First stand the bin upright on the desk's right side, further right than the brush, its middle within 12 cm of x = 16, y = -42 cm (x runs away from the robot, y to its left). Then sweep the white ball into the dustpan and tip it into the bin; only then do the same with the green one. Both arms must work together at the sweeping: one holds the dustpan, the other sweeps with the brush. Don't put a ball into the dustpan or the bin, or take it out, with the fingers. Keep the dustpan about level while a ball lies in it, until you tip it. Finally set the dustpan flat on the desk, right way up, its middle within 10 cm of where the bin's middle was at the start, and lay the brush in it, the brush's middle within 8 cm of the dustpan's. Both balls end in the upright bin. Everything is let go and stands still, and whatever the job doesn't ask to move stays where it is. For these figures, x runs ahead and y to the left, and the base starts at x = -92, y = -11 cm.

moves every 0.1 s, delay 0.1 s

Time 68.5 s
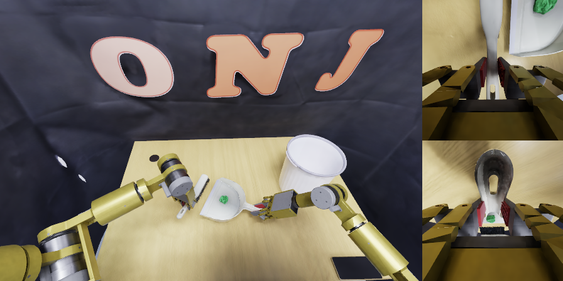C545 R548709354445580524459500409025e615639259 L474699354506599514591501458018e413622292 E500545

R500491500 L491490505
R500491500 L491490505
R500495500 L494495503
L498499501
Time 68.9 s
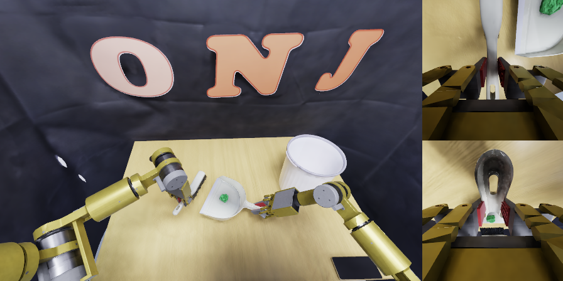C545 R548706353445580524459500409025e616639259 L471696355506599514591501458018e411621293 E500545

hold
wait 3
R501498504e500499503
R506492516e498496514
R511484531501499498490e495491528
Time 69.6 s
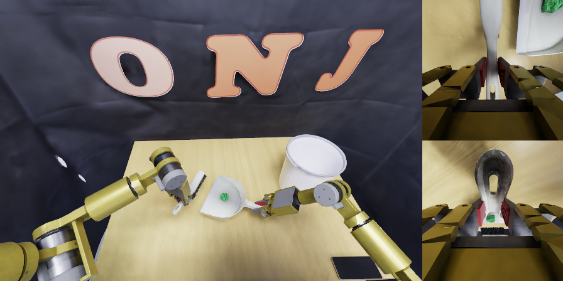C545 R549704355445580525459500409025e615638261 L471695355505599514591501458018e410621293 E500545

R514472544502498497490e492485541
R513460551501497498490e489477551
R511448554501497499490e487469557
R506436553501496500490e486461558
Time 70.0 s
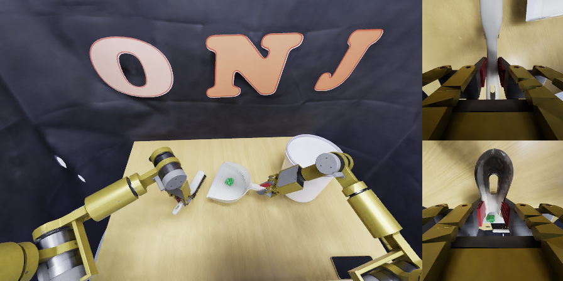C545 R555692373448582523463502407025e612630279 L471695355505599514591501458018e410621293 E500545

R501426547501494502490e486453558
R494418539501492503490e485448553
R489415528501491504490e485444547
R485415519502490505490e486445539
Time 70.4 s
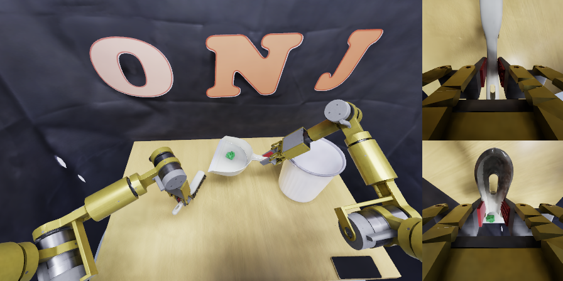C545 R555661390444581518472502404025e607611301 L471695355505599514591501458018e410621293 E500545

R483423510502490505490e488448530
R484433503501491504490e490454523
R488450499501492503490e492465515
R492470499501495502490e495479508
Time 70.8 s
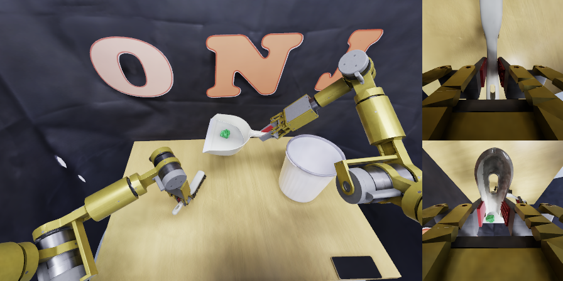C545 R549632393437577511486502401025e602591313 L471695355505599514591501458018e410621293 E500545

R496488499e498493503
R499498500
hold
hold
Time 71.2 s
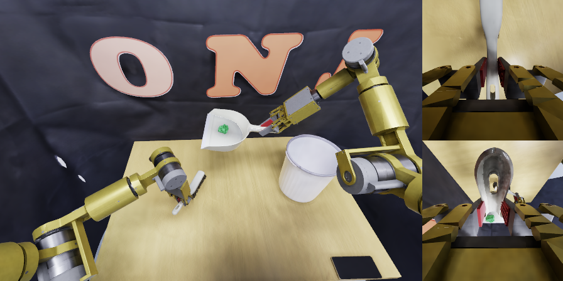C545 R548627393436576509489502401025e601587315 L471695355505599514591501458018e410621293 E500545

hold
R509501501500501499490e505500500
R533503506499504498490e519497500
R565505510498507497490e537491500
R595503511498510495490e553486497
R617499508497514495490e564481492
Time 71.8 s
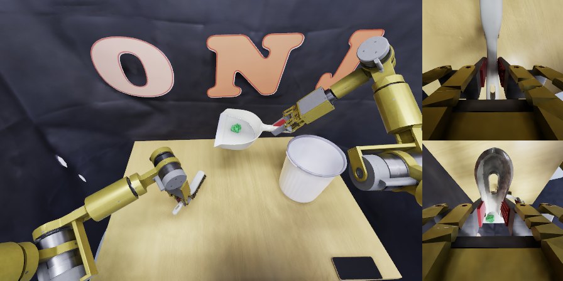C545 R566628395439578512482501402025e612584314 L471695355505599514591501458018e410621293 E500545

R633493500497517496490e571476485
R641486490498518497490e573473477
R641480479499519498490e571469469
R633476470499520499490e565470463
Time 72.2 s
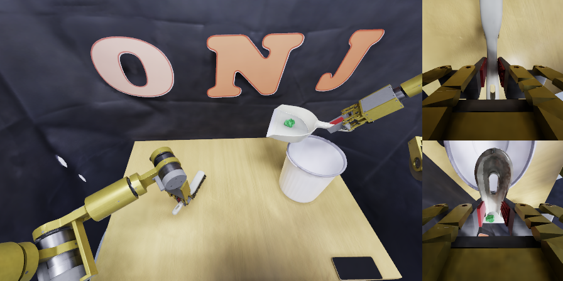C545 R621624394446581523459499409025e640574307 L471695355506599514591501458018e410621293 E500545

R618475464500519500490e555471461
R596476463501516501490e543476463
R571481468501512501490e531480470
R542488480501507500490e517488481
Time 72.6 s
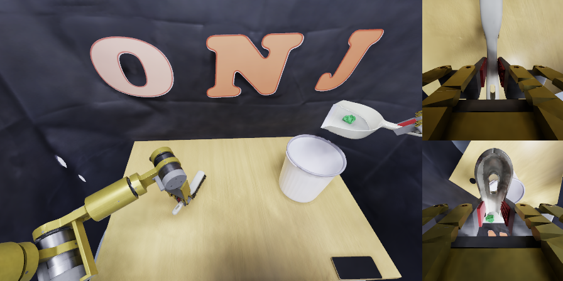C545 R666614380453581535438498422025e661563293 L471695355506599514591501458018e410621293 E500545

R516496492500503500490e506496493
R503500499
hold
hold
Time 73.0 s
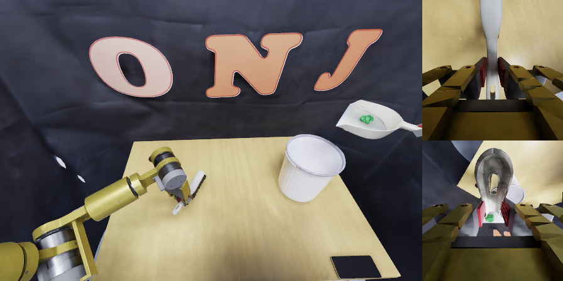C545 R673612376455581538434498425025e665560289 L471695355505599514591501458018e410621293 E500545

hold
hold
R495504500498499499490e497502503
R481512500492495494490e489499514
R467520499485490488490e477494526
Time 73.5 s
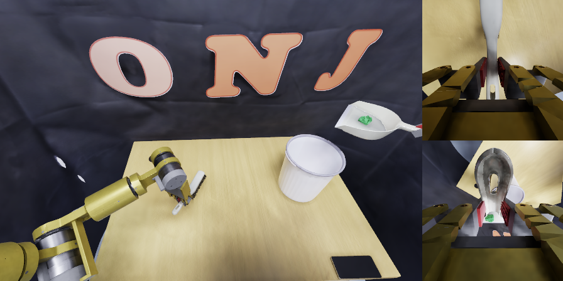C545 R672613376456583534435497424025e663560291 L471695355506599514591501458018e410621293 E500545

R460519499481487481490e465488535
R461508501481487475490e456485539
R468494504483487470490e449481537
R474478509488488468490e446476533
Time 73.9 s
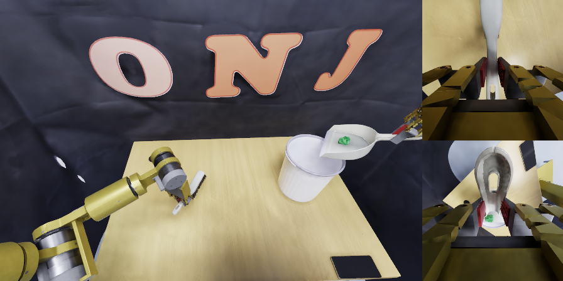C545 R657619375481598504448493415025e648554305 L471695355505599514591501458018e410621293 E500545

R480466512493490469490e450478525
R485466512496493474490e458480517
R490476508498496484490e473486509
R496489503500498494490e490496503
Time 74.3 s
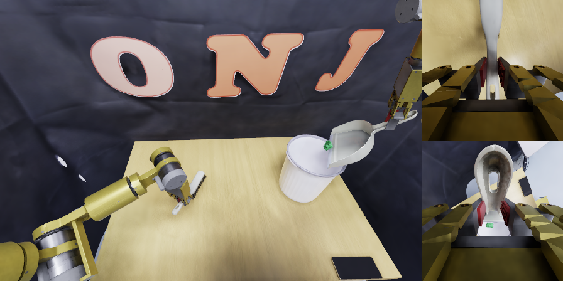C545 R649607380522597493458503409025e630546314 L471695355505599514591501458018e410621293 E500545

R499498500
hold
hold
hold
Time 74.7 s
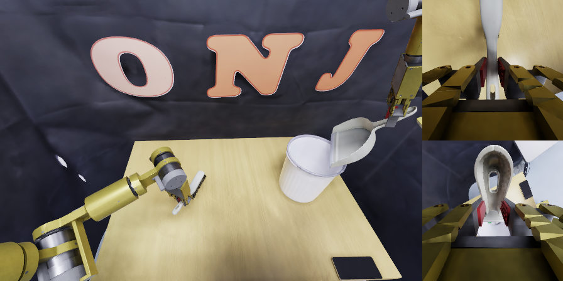C545 R648605380525597494459505409025e628546315 L471695355505599514591501458018e410621293 E500545

hold
R469504528507495503490e489503504
R391508580522485511490e470514511
R409505561517488509490e476513509
